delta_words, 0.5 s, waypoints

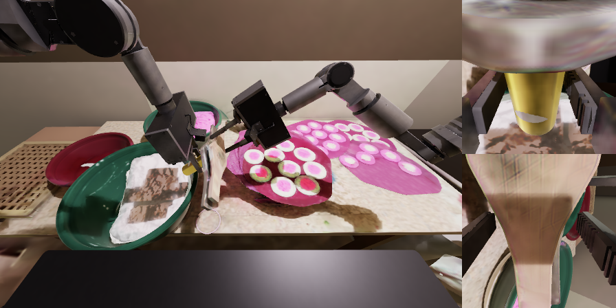R -30 284 324, -82 57 -3, -57 -82 5, 57. L -90 320 279, 23 97 0, 5 -1 -100, 34. Base. Head 0 45. Camera 537, 0 71 70, 100 0 0

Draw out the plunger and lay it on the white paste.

R right 1 down 3 tipaway 0 close 48 L left 1 tipaway 0 close 34 B500500500
